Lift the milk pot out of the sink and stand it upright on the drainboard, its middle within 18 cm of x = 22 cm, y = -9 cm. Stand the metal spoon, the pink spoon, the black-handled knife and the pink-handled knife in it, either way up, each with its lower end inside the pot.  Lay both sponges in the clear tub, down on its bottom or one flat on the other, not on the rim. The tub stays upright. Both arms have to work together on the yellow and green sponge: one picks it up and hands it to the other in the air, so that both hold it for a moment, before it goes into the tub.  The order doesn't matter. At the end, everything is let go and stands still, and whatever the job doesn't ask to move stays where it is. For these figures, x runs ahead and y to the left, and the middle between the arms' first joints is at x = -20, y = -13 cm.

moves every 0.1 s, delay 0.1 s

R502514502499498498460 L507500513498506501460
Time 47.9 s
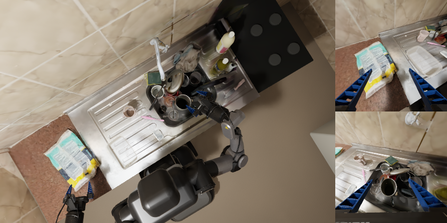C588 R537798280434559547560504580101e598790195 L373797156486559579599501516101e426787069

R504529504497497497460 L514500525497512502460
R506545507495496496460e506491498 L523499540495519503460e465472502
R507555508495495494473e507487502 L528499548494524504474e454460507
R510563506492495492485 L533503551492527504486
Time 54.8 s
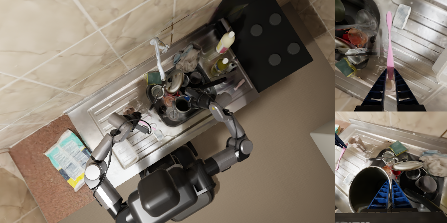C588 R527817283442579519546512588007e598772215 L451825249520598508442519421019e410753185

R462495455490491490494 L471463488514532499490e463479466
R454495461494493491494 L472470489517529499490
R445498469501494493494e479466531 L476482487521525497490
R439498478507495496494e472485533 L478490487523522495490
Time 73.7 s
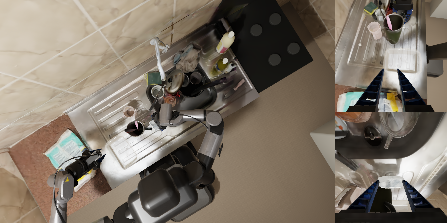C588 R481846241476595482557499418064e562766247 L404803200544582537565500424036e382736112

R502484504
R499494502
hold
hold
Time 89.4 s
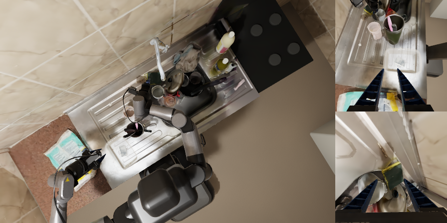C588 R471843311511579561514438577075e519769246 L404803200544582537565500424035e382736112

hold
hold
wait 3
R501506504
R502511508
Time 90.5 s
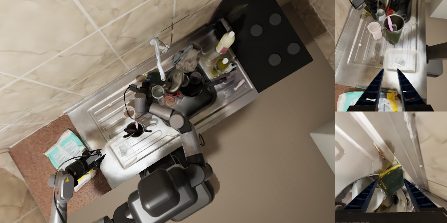C588 R471848316510579561514438577075e516772244 L404803200544582537565500424035e382736112

R505515508
R504513507
R502510505
R502508503
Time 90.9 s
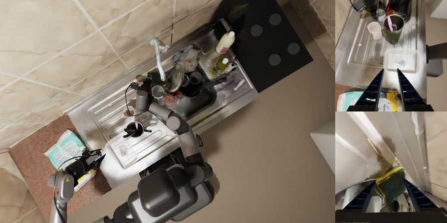C588 R472854320511578561514438577075e512775241 L404803200544582537565500424035e382736112

R501504500500500500485
R501500498500500500485
R501494496501500499474
R501489494504500499481
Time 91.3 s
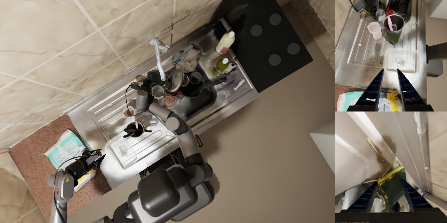C588 R472855320511578561514438577057e512776241 L404803200544582537565500424035e382736112

R498482496505499499477
R499478498504499499485
R500474502505500499479
R500473505505499499485
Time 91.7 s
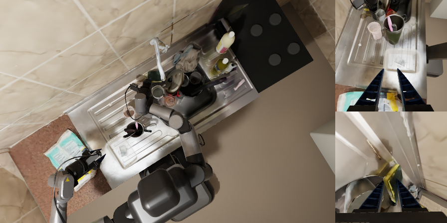C588 R472849318512575565514434574031e516773244 L404803200544582537565500424035e382736112

R500473508504499499476
R502472510503500499481
R500475504502500500488
R498478498501500500489
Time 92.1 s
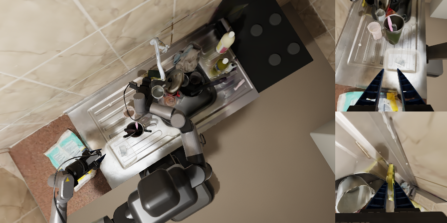C588 R473837321513571569513429570012e518768246 L404803200544582537565500424035e382736112

R498488497500500500489
R499495500
hold
hold
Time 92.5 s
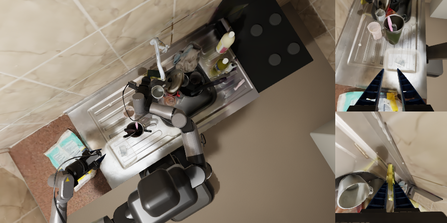C588 R473833321513570570513429569011e519766247 L404803200544582537565500424035e382736112

hold
hold
R497494490495500504490 L505496503503506505540
R493488481491500509490 L509493507506512509540
R489478474487501513490 L515486512511519513540
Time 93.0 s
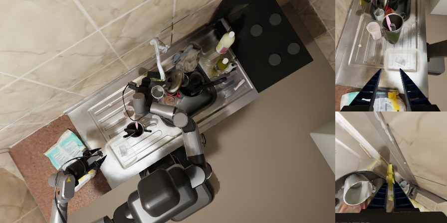C588 R472832318510575566516434573011e522764248 L405802201542583537560505420059e382735112

R488475466483501516490 L518484514513524516532
R485470464482501518490 L520482516514526519519
R486469462481501519490e528475505 L521481516514527520507
R485469460480501520490e528476503 L522480516514528520500
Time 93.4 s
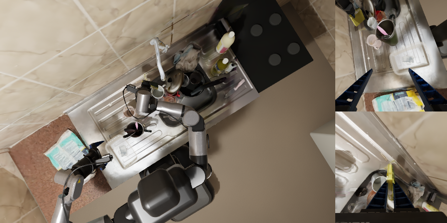C588 R466822302491590543530461587011e532757250 L412796206534586539525531408099e382735116

R488467463481501519490 L522480516514528519500
R486468461480501519490 L522481516515528519500
R487471461480502518490 L522481516515528520500e497505517
R487472461480502518490 L522481516514528520500e497506520
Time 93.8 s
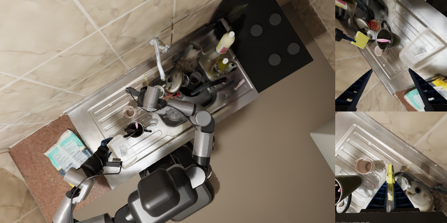C588 R461810286468593518537494593011e542751251 L420790212527586543481549415100e381734121

R487472460480502519490 L523482516514527519500
R488472461480502519490e525502497 L522481516515527519500
R488473461479501518490e524505496 L522480516515528519500
R488473461479502518490 L521481515514526518500
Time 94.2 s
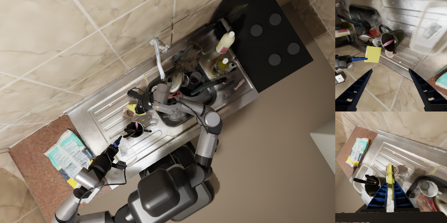C588 R454797268443582492535533588011e552752250 L429783219521583551436551443100e380735129

R488474460479502518490 L520482514513524518500
R490476462481501517490 L516486511510520514500e501504516
R490477464481502516490 L513489509508516511500e500505513
R492482471484501513490 L507495505504508505500
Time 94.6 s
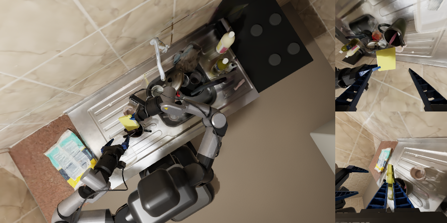C588 R448784251424558471522565572011e560757248 L437776225520578559410538480100e381736135

R494487477488501510490 L502498501
R497494488494501505490
R500501496e500508499
Re499506500
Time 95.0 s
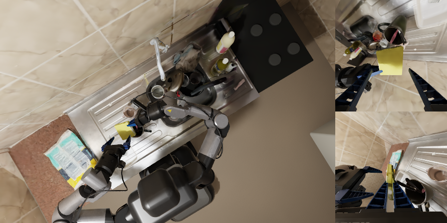C588 R446778242416540464512579560011e564762247 L438775226521577560407535488100e381736137

hold
hold
hold
L503506504501496502500
L506512507501493504500
